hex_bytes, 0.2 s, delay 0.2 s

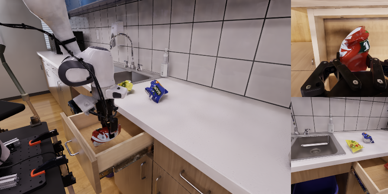R -156 391 551, 0 100 0, -64 1 77, 58. Camera 339, 0 38 92, 100 -1 0

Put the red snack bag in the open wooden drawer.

80580084080080080057C
